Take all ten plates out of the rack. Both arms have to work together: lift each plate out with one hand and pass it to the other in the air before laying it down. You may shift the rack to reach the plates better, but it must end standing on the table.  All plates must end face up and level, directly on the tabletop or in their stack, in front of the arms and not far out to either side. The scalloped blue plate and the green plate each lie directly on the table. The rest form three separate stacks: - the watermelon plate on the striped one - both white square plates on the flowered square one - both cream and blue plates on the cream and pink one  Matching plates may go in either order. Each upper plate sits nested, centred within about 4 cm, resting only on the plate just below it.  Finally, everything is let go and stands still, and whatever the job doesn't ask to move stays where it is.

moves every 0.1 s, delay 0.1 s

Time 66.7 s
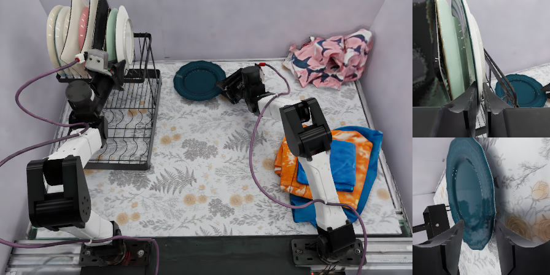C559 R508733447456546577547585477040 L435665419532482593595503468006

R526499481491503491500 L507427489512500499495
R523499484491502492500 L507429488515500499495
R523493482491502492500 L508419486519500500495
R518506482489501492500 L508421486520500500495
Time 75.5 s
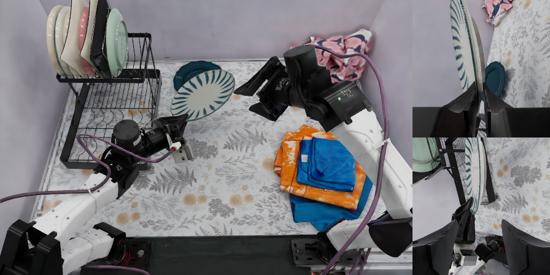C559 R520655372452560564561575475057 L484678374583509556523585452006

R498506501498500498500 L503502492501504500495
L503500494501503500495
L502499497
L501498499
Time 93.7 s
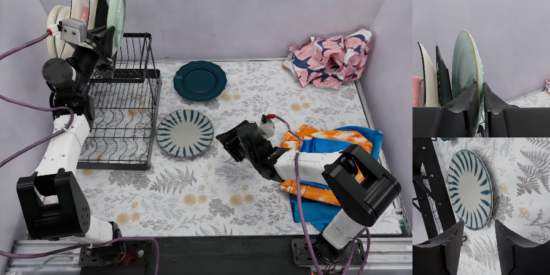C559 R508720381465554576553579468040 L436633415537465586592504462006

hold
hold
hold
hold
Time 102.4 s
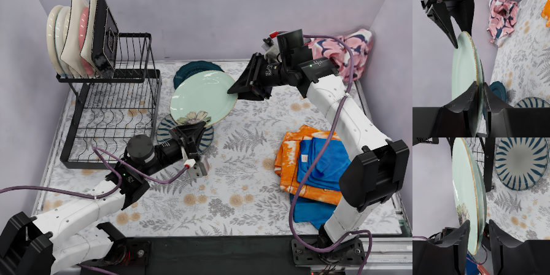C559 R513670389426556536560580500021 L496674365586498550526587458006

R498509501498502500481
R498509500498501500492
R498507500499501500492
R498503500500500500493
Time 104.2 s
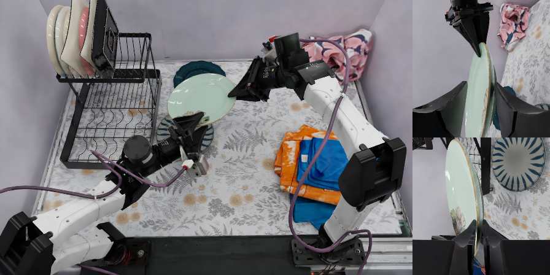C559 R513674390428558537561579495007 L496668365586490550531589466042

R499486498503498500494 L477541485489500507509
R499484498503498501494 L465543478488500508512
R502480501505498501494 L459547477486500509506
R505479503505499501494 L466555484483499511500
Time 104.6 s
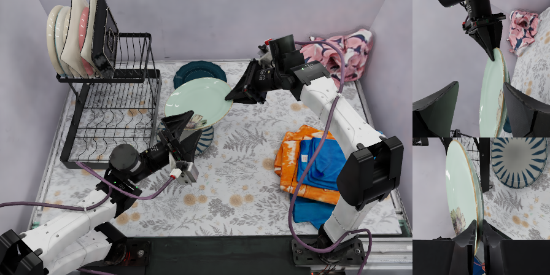C559 R511676388428560535562578493007 L489661359585479548536590475060

R504475503506499503494 L487578494475502515505
R503471503507498504494 L503594504468503518505
R502468503508498505494 L510599512465502519500
R502468503508498505494 L508595513467501518500
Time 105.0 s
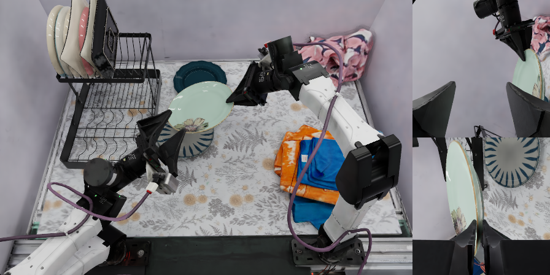C559 R512678388430563534565576492007 L481653353584470546540590485067

R500470502507498505494 L506590512468500516500
R500477500505498505494 L506588512469500516500
R501485498503498504494 L505583511470500515500
R501490497502498503494 L488565503473499511500
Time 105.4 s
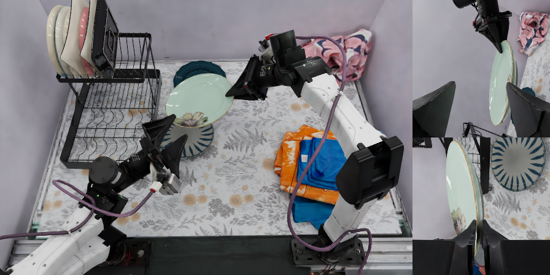C559 R511672390428560536563578496007 L482662355585479547535591477067

R500491497502499502494 L472546495477498507500
R499492497 L473535493481498505500
R500493498 L476519497480497499500
R502494499502499501494 L482517507474496496500
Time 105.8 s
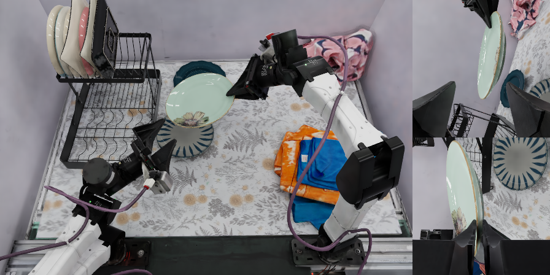C559 R511672389427559536562579497007 L473667355583484554535590473067

R507498502502498501494 L478514520468493493494
R512502505502497501494 L474500525468489489494
R511503505502497500494 L484499516474493491495
R516510508501496500494 L484500516474493489495
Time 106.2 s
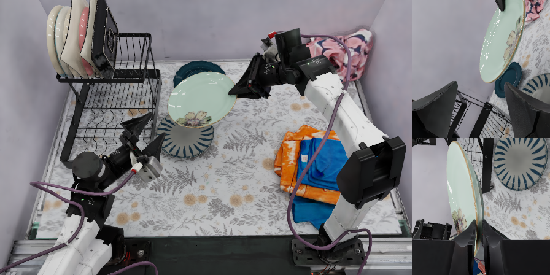C559 R514671390426557535561579499007 L466664361576486563545581463061

R519516510500493500494 L481501518473491488500
R515516508499494500494 L482503516475492491500
R521525512497493499494 L481500518475491489500
R524533513496491498494 L479500518474490488500
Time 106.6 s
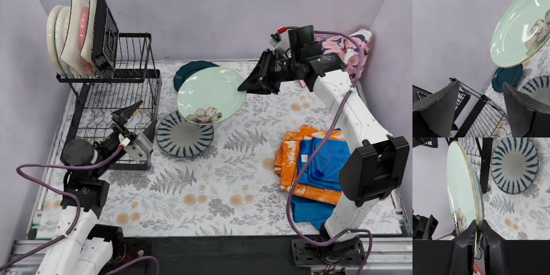C559 R520670393424555536560580505007 L461659367570487570556571457057

R520533510495491499494 L481502516476490490500
R524536511494491499494 L478499519475488488493
R525536509494490499494 L476499520473487487493
R516528504494490500494 L479503516476489489495
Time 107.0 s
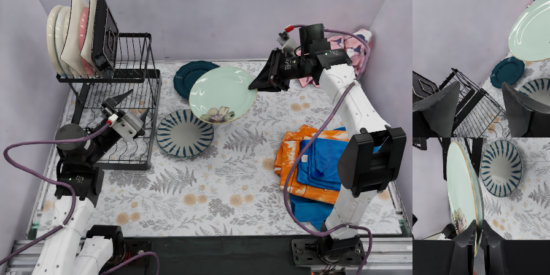C559 R528676399423555534561579510007 L455653373563489577566560455053

R519530504493490500494 L476501517475488487500
R521532502492489500494 L476502517473487486500
R515528499491490501494 L479504513476489488500
R521533500490490502494 L478497513477488487493
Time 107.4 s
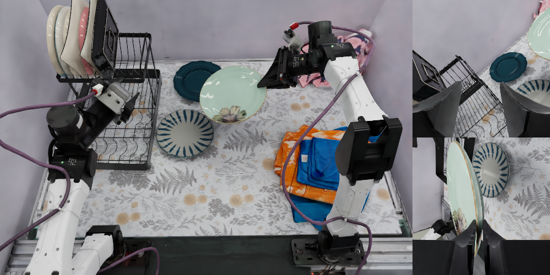C559 R535680404422555530561577518007 L448648381553494584577545455050

R524537499489490502494 L476501513475487486493
R518532496489490503494 L480503511476489488495
R517534495489491503494 L477499512476487487500
R514535491488491503494 L476504513473487485500
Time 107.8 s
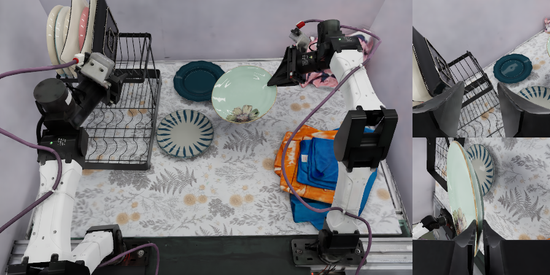C559 R544686410422556527562575523007 L442642388544498590585532459044

R506528487487492504494 L480504507477489488500
R504532487486494505494 L478502509476488487493
R503537485485495505494 L478506508474487486493
R502540485485496506494 L474498512472485484492
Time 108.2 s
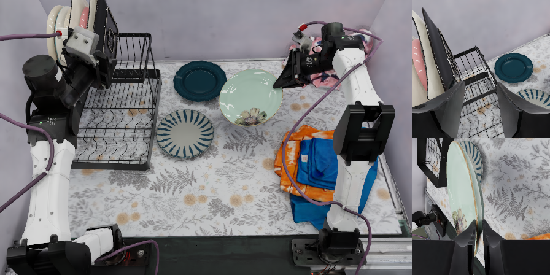C559 R548691412422557524562573528007 L436636394535505593592518464039

R501544485484497506494 L471497514472484482500
R499541484484498506494 L479508504474487485500
R498541485485498506494 L482515502475489486500
R497538486485498506494 L486518499476490488500
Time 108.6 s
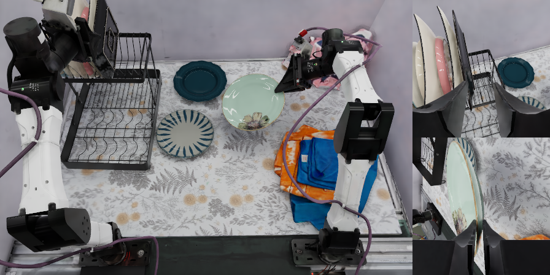C559 R550697412421557523562573528007 L427629403525513596597502475034

R497537486486498506494 L487513501478491489500
R497536485485499506494 L490517501481493492500
R497535483484499506494 L495522498483495494500
R497532483484499506494 L497524495485497495500
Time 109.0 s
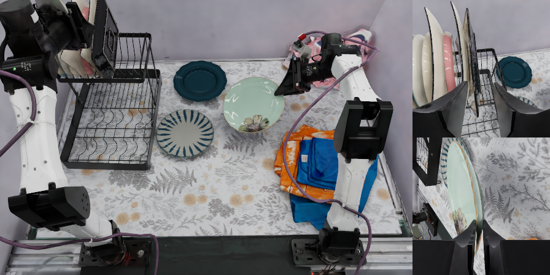C559 R551702413421557523562573529007 L423628409520521596598493481034

R496530483485499506494 L498520495487497496500
R496529482484499506494 L499516494489498497500
R495528481484499506494 L499513492490498497500
R495526481484499506494 L500513492491498498500
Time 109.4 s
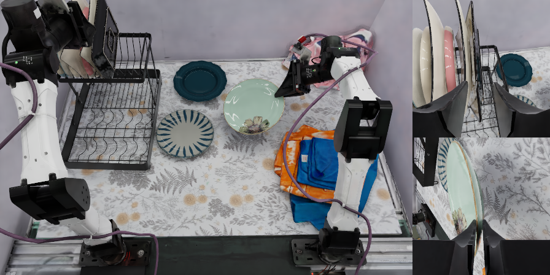C559 R552704414421557523562573529007 L422631412519525595598490483034

R495526481484499506494 L500513492491498498500
R495527480484499506494 L500513494491498498500
R495527480483499506494 L500512493492499498500
R495526480483499506494 L501510491492499498500
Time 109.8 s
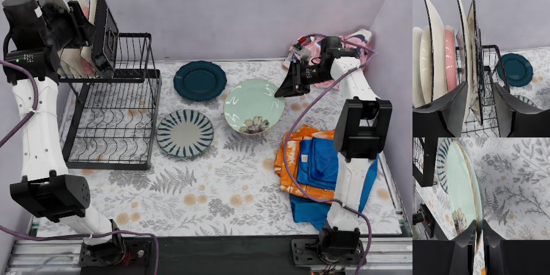C559 R552705414421557524562573530007 L422632414518526595598489484034

R495524480483499506494 L502508489493499498500
R495522480484499506494 L502507488493499498500
R495522479484499506494 L502507488493499498500
R495522479484499506494 L502507488493499499500
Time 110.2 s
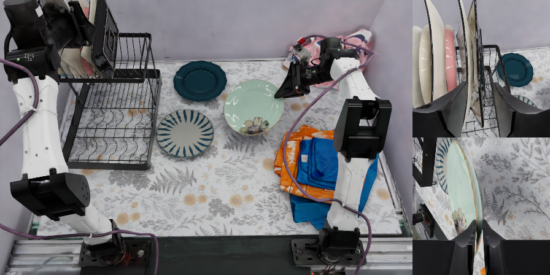C559 R552706414421557523562573530007 L422633414518526595598489484034

R495520480484499506494 L502508488493499499500
R496514484487499504494 L502510489493499499500
R497505487491499503494 L502512490493500499500
R497497491495499502494 L502511492494500499500
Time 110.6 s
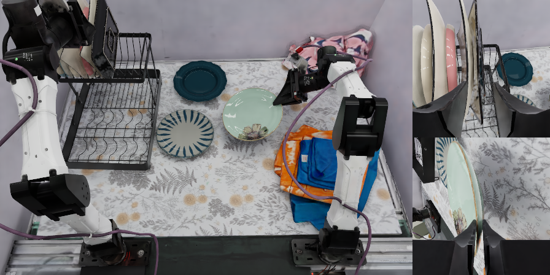C559 R551712411419557517559578522007 L422632413518527595598488485034

R498494494 L502507493495500499500
R499495497 L502503495
R500496499 L501499497
R500496501 L501498499
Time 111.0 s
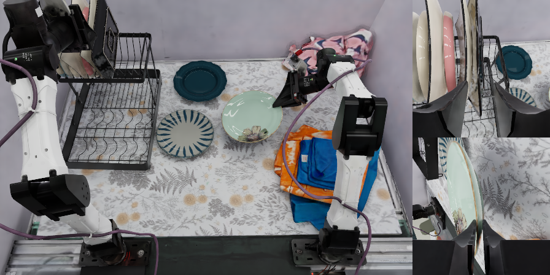C559 R550712409418555514557580519007 L422635411517533593598487486034

R500496502 L500498500
R500497503 L500498501
R500497503 L500498501
R500497503 L500498501
R500497503 L500498501
R500497503 L500498501
R500497502 L500498501
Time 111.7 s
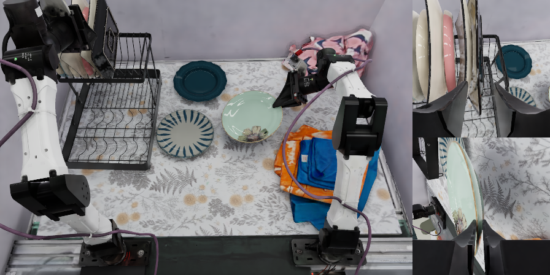C559 R550712409418555514557580519007 L422635411517533593598487486034

R500498501 L500498501
L500498501
L500498501
L500498501
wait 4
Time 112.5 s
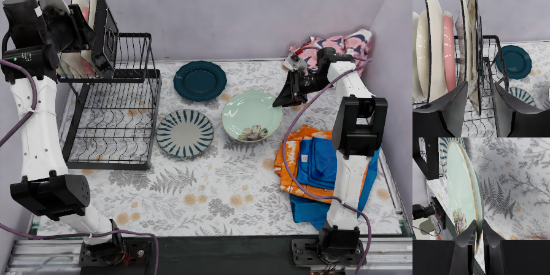C559 R550711409418555514557580520007 L422634411517532593598487486034

R499507501502501497494 L500501506
R499514501504502494494 L500502510501499500500
R498524502507504491494 L501504516
R499530504508505487494 L502508521500498499500
R500530507509505487494 L503511524
R501527512510505488494 L504512523
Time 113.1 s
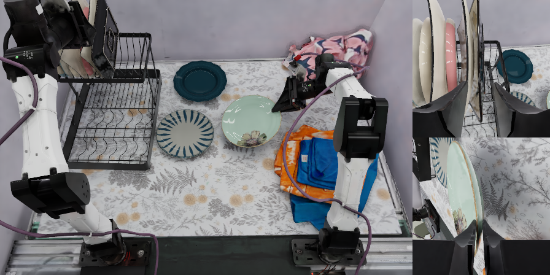C559 R550717407421558517561577521007 L422634414516530594598487487034

R504524512508504491494 L504510520
R507522512506504492494 L505508518
R508520511505503494494 L506508518
R508522509503503495494 L506511519
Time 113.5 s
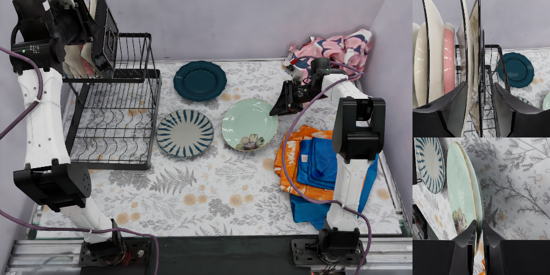C559 R550723409424561521565572524007 L422635419515530594598487488034

R508527506501503495494 L506514520
R508531504500503495494 L507517520497501499500
R509535504499503495494 L507520521496501499500
R510539504499503495494 L508523521495501499500
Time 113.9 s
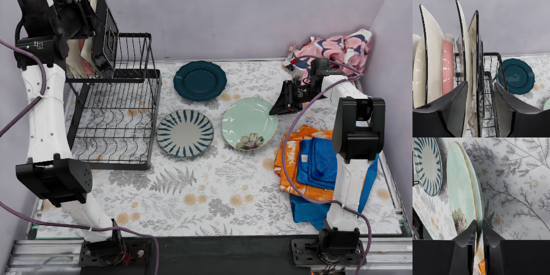C559 R550724410424561523565571527007 L423633423515526595598487488034

R510541504498503495494 L508526521494501499500
R511544504498502495494 L509529522493501499500
R512547504498502494494 L508532520491500499500
R513551504498502494494 L506528518492500499500
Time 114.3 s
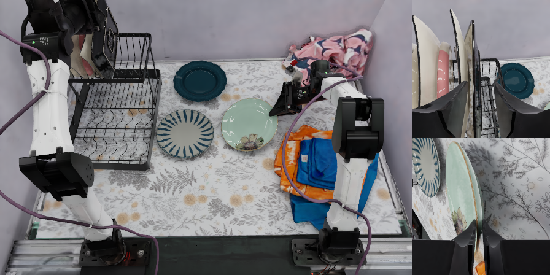C559 R550726410423559523564572527007 L425635428516526595598487487034

R514551503498503492494 L501520510494499500500
R514551503499503491494 L499516504495499500500
R514549502499503489494 L497516502495499500481
R513547502499502489494 L495516502495499500481
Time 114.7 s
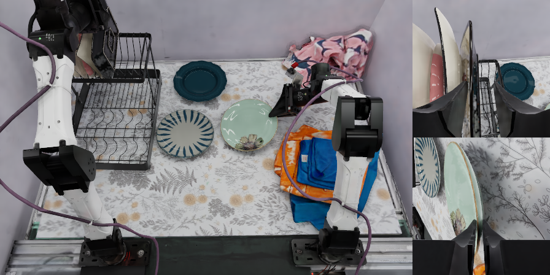C559 R550728411421556523561575526007 L426637431517527595598487487031

R512545501499502488514 L494516501495499500479
R510543501498502488510 L495516501495500500492
R511539500498503488523 L496515500495501499493
R511535500498503489512 L498514499495501499500
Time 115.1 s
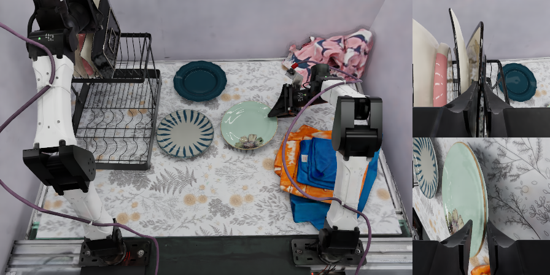C559 R550729411421557523561574526019 L425637431515527595598487488006

R515532501498503489520 L498508499495502496494
R517529502499503490511 L498503499494503493494
R519528503498502490508 L499495496496504490495
R520527504498502490500 L500487494498503490495
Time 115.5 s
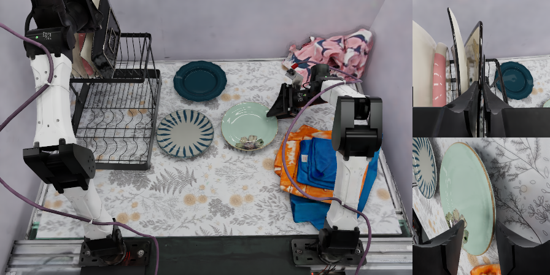C559 R550730411421557523562574526039 L425637431519528594598484486005

R523526505499502490500 L501479489502502492496
R525527506499502490500 L502470484505502495496
R525527505498502490500 L504463480508502496496
R524525505498501491500 L506455476510502497496
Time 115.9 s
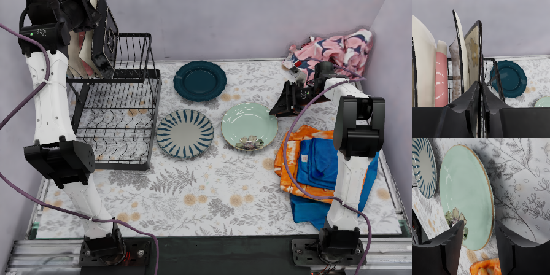C559 R553728412422558525563573526040 L424637431520530593597478486004

R526517505497501491500 L508446471513503497496
R528512504496501491500 L509435465516503497496
R524518501495501491500 L510436465516503497496
R519526498495500491500 L510437466516503498496
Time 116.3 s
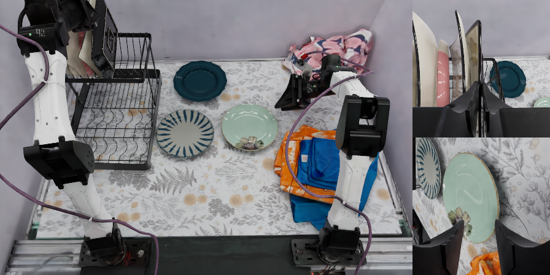C559 R558721416422557527563573528040 L423636431520529593596477487004

R520523496494500491500 L512430463518504498496
R517526497494500491500 L512435467518504498496
R523514502495500491500 L513429464520504498497
R521520501495501491500 L513433467519505499497
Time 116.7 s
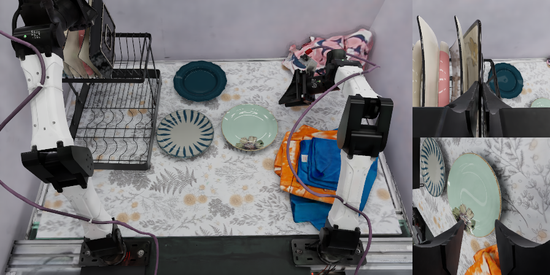C559 R560717416422558526563573527040 L423631428520527594596477487004

R521521500495501491500 L513433468519505499497
R519526497494501492500 L513433469520505499497
R517529497494500492500 L513435471519505499497
R515531500495500491500 L513435471519505499497
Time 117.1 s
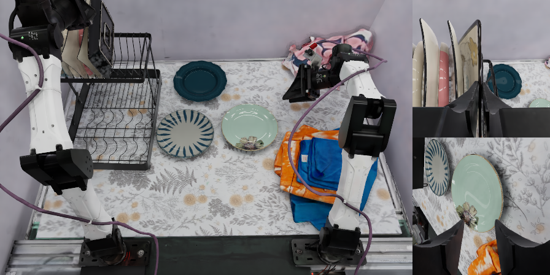C559 R562712417423558526563573527040 L424629426520525595596476486004

R514535500495500491500 L513435471519505499497
R513539499495500491500 L513435471519505499497
R513539500495500491500 L513435471519505499497
R513538501496501491500 L513437472519505499497
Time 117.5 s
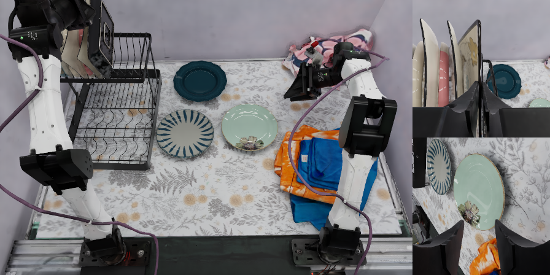C559 R563711416422558526563573527040 L423629426520525595596476486004

R513535501496501491500 L513440474518504500497
R512526501497501491500 L510451481516503501497
R511517501499501492500 L505470495512502502497
R508510501500501494500 L499494511505500502497
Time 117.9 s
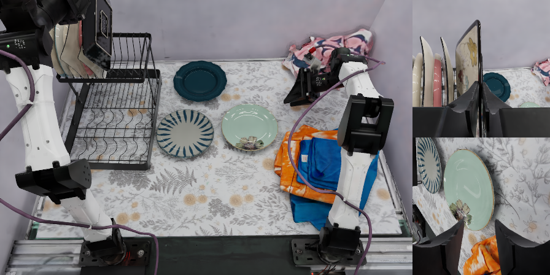C559 R564718416424561523565572525040 L427612415525511596595476478004

R505505500500501496500 L492513523500497503497
R503503500 L489522526496496503497
L489523524496496503497
L491517517497496503497
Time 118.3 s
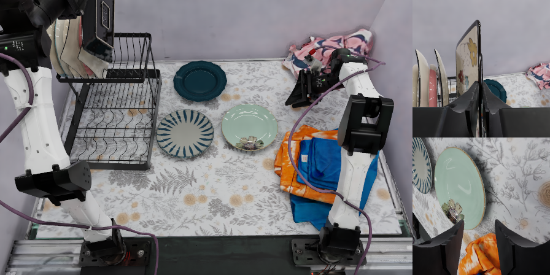C559 R566721416427564523568569524040 L428609416527506596594476475004

R499498500 L493507506499497502497
R499498500 L497498498
R499497500 L501495495
R499497500 L502496495
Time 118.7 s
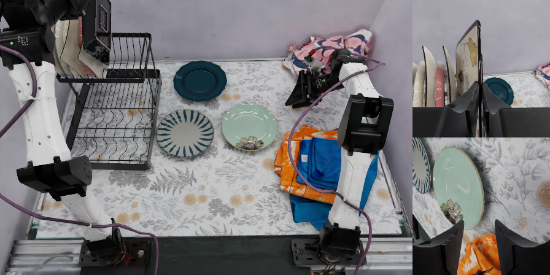C559 R566721416427565523569568524040 L426614420523510597595478479004

R499497500 L502496495
R499497500 L502496495
R499497500 L502494495
R499497500 L502493494
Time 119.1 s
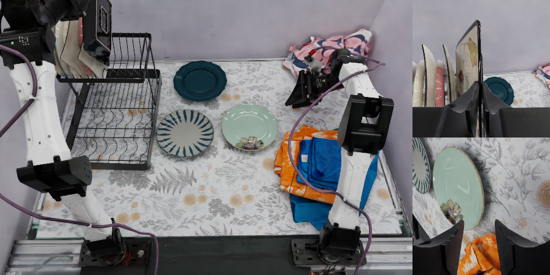C559 R566721416427565523569568524040 L426615420523511597595477480004

R499497500 L502492494
R499497500 L502492494
R499497500 L502493495
R499497500 L501496497
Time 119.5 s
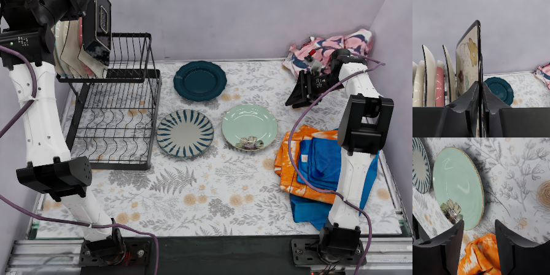C559 R566721416427565523569568524040 L426614420523510597595478479004

R499497500 L501498499
R499498500
R499497500
R499498500
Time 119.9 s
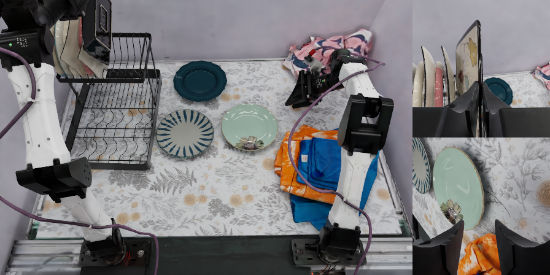C559 R566721416427565523569569524040 L426613419524509597595478478004

R499498500
R496491495500501501500 L512496496500500501497
R494485491 L526492491
R494485491 L525492491
R492477492501501502500 L531492482501501503497
R490474490 L529494474502501506497
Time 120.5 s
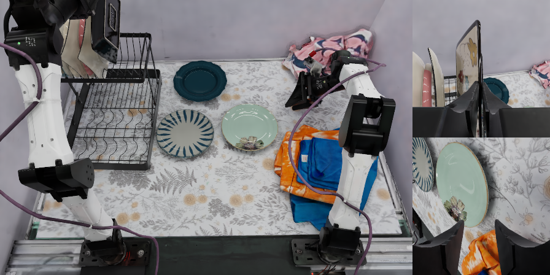C559 R565719414427564523568570522040 L434612418527509596594479475004

R488476488500501502500 L526497472502499507497
R487474485499501502507 L527501471504500510497
R486471484499502503507 L528504475506501511497
R484470482498501503506 L528509478507500513497
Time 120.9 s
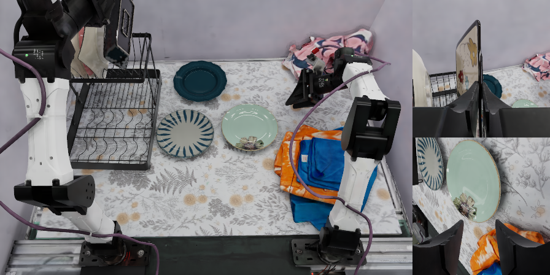C559 R564713411426563525567571521043 L445610408532507595594484470004

R485477485498501503500 L518509488506498511497
R485478487 L518506490508498511497
R485480484497500502500 L519504490510498512497
R484479482497500502500 L523505486511498514497
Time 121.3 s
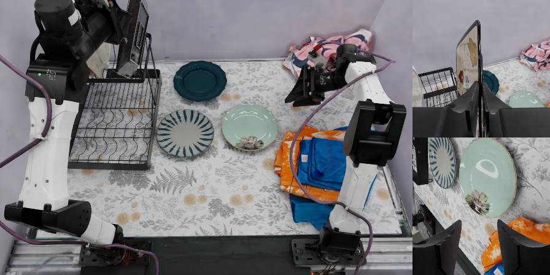C559 R562705407425561526566572520046 L455613399536506593593494464004

R485482484497500502500 L519502488509499511497
R484479483497500503506 L519500487510499511497
R485478482497501503506 L519499487511498512497
R484478480496501503505 L521503487511497514497
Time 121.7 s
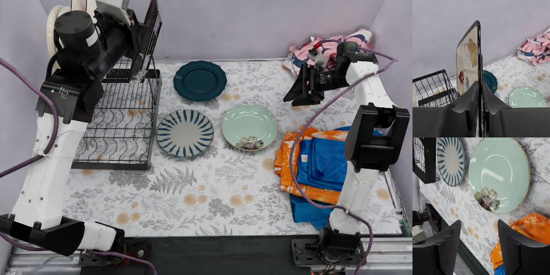C559 R559700404425560527565573519049 L465614391541504591591505459004

R483476478496501503500 L526507484511499515497
R483474479496500503500 L527509483511499515497
R483475479496500503500 L526511484512498515497
R486484484495500502500 L514507493510496513497
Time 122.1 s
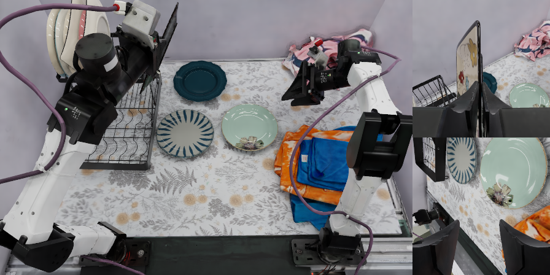C559 R556692399424559527564575518052 L476617382547501588587518454004

R485483482495501502506 L511513496511496513497
R484480479495501503506 L510519496512497515497
R483477477495501503505 L511527493513497517497
R482474477496501503500 L516532490513500518497
